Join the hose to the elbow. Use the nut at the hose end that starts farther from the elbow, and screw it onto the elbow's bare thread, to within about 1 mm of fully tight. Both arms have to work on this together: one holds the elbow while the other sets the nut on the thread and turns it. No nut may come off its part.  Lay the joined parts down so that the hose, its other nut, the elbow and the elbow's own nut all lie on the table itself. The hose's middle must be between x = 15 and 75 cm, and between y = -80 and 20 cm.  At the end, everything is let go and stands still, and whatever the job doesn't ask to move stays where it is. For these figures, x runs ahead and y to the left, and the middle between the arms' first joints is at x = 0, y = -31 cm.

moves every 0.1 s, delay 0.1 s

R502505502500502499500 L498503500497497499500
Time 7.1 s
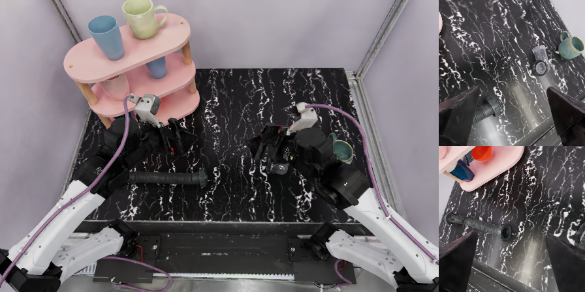C560 R526668348453536580583548527088 L474665354558531576580461455088

R505509505501503498500 L495507500495494499500
R511519510502507496500 L489516500488487497500
R516525516504511494500 L483523500483480496500
R524535525507517492500 L475535499474471494500
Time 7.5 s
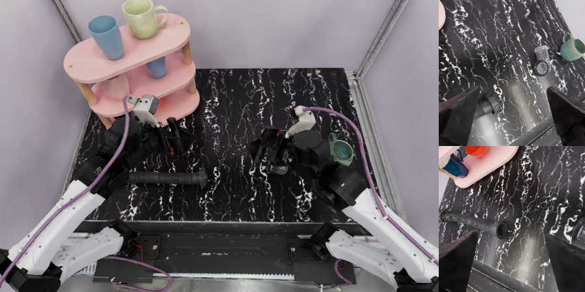C560 R528674348455540580585546525088 L473667354553534577582457463088

R531541533510522490500 L469545498467464493500
R536544538512526488500 L465552498462458491500
R539542542513528488500 L461554497459454491500
R539539544515529487500 L458552496458451490500
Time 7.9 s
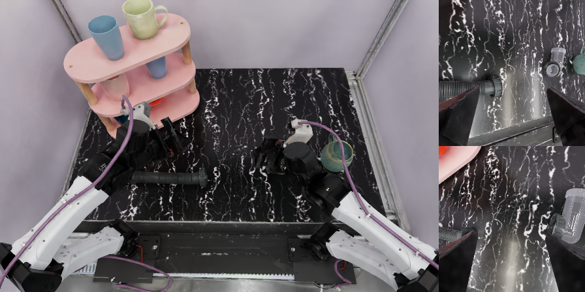C560 R535693354474544586593535511088 L466681354532557576585447504088

R540539545515529487500 L456549496457448489500
R536529540515526489500 L458547494458448489500
R532518536516523492500 L461546491459450489500
R523501530516518496500 L466543488460453488500
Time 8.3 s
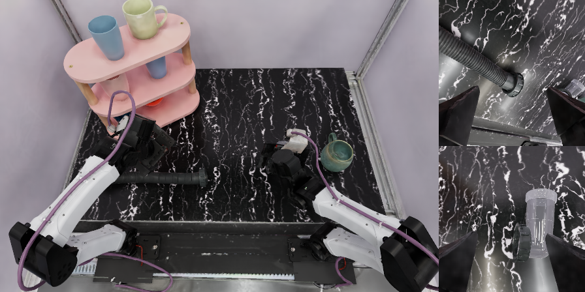C560 R547716363504543590598516489088 L451700355501587549558460571088

R518492525516515498500 L470541487461455488500
R512485519513511500500 L477534487466461489500
R510485513510508500500 L482528488470466490500
R509487508507506500500 L490516489478475492500
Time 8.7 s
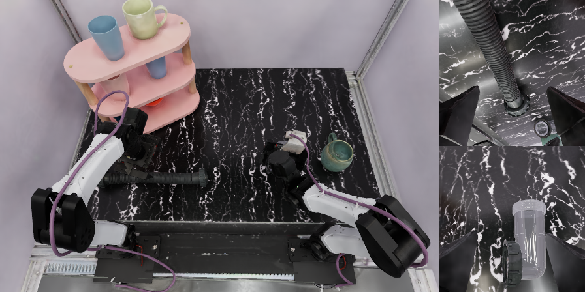C560 R549717368511535593597515482088 L442713354495598517523484596088

R509490506505505500500 L494508492484482494500
R509492505504505499500 L499500493490490496500
R509494504503505499500 L500497494494495497500
R507495503503504499500 L500495495496497498500
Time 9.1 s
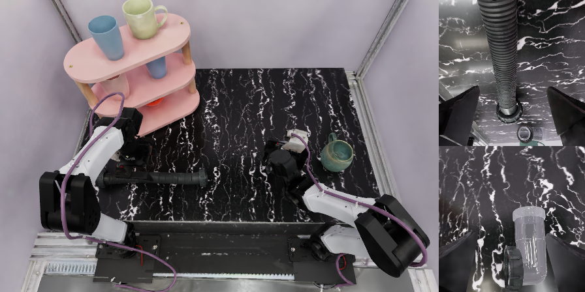C560 R550715369514532594597517480088 L439718353498600503505497600088

R505497502502502499500 L500495495496498499500
R503498501 L500495495496498499500
L500495495496499499500
L500496496497499499500
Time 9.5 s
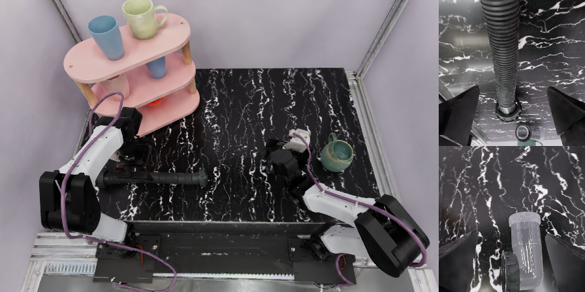C560 R551714370516530594596516479088 L439717353499600502504498600088

L499498496
L500500496
hold
hold
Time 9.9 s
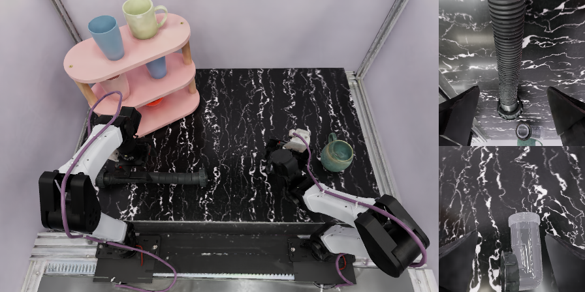C560 R551714370516530594596516478088 L439716352499600500503500600088

hold
hold
R500505499 L500504500501501501484
R501509498499498500500 L501508499501501501484
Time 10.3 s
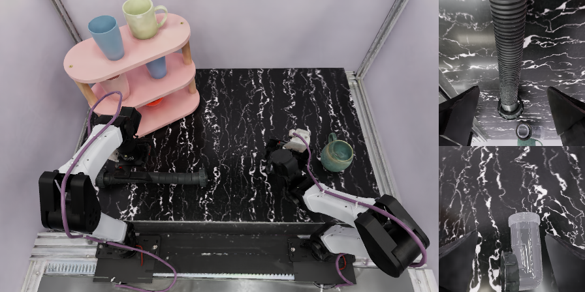C560 R551714370516530594596516478088 L439716352499600499503501600086

R501520497 L502521497500502500489
R501528497500496501500 L503534495
R498536499500496501500 L502544495
R496536501501496502500 L502546499
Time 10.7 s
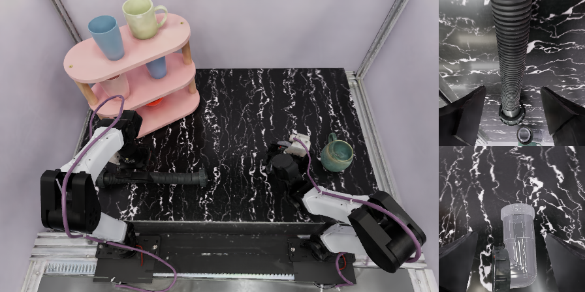C560 R554721368517532593597514478088 L439721350499600498503502600072

R492524505504496504500 L503540505504501500500
R490514507506497505500 L503534507505501500500
R490502508507498506500 L503524507505501500500
R491497508506498505500 L503516506504502500500
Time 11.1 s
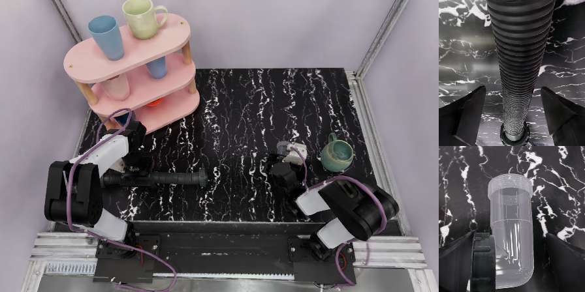C560 R554733367516534593597511479088 L439733349499600497503503600072

R492494507505498504500 L503510504503502500500
R494495504503498503500 L503507501
R495499502501498502500 L502507498
R496500501 L502506497
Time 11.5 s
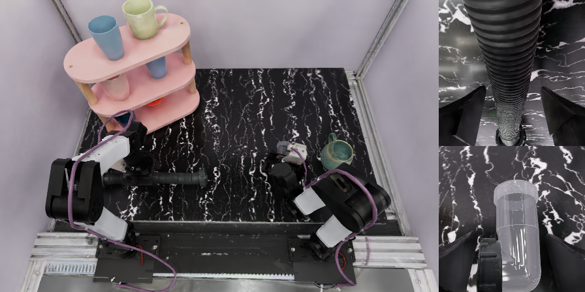C560 R553732368515531594597515480088 L439734351499600500503500600072

R496501501 L502505496
R496501501 L501503498
R496501501
R497501501
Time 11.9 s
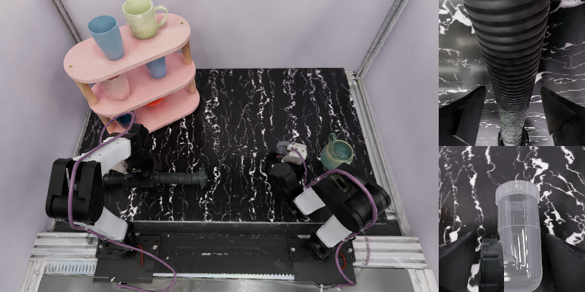C560 R553732368513530594597516481088 L440736350499600500504500600072

R498501501500499500460 L500500500500500500460
R499500501500500500460 L500500499500500500460
R500500501501500500460 L500500499500500500460
R500499501501500500460 L500500499500500500461
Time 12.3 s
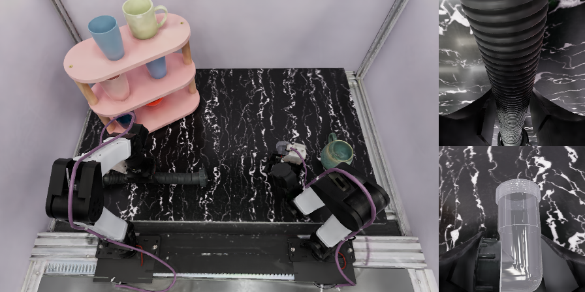C560 R552732368513531594597516482064 L440736350499600500504500600039

R500499501501500500460 L500500499500500500462
R500499500500500500460 L500500499500500500462
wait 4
R501497500 L500496499
R501494500 L500492499
R500487500 L500482499
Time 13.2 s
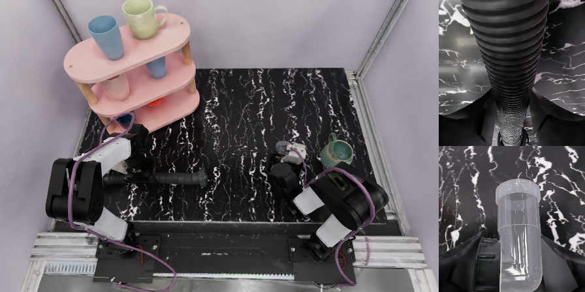C560 R552732369512530594597516482064 L440736350499600500504500600039

R500481500 L500471499
R499475500499499499490 L502462500500503500490
R497471501499498497490 L505456504501507500490
R495473502497493494490 L514462502501518500490
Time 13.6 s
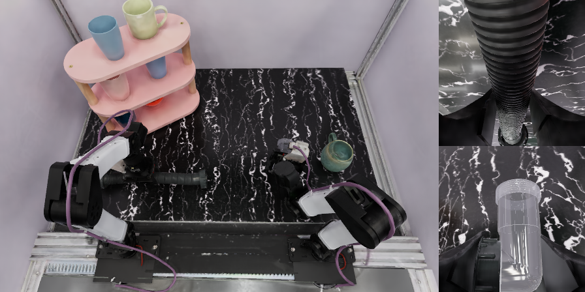C560 R552725368512529595597518482064 L440731349499600499505501600039

R493478500496489490490 L522470497501529500490
R491487499494483484490 L529480493500541500490
R487492498493477480490 L532486494500548500490
R483494499493473478490 L532489500500553500490
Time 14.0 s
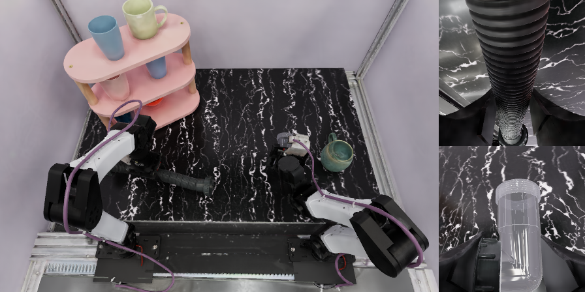C560 R551718368503530595599508494064 L449724348499600500538501593039

R481493500494469477490 L530492504500555500490
R478492500495467476490 L526492509501556499490
R477491500496466476490 L522492513501557499490
R476490499496465476490 L517492518501557499490
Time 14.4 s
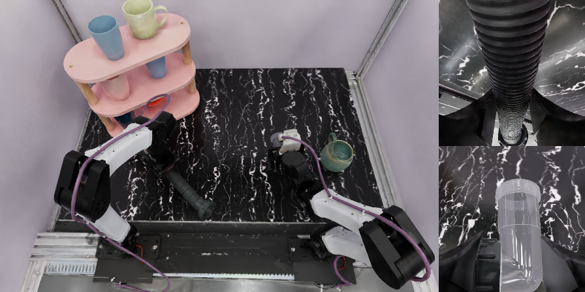C560 R549717368487536592598490517064 L458724348499600499575502566039

R476490499497464477490 L514492522501558499490
R477489498498464478490 L509492525501559499490
R478490497499464478490 L505492527501560499490
R478491497502464480490 L500492528501560499490
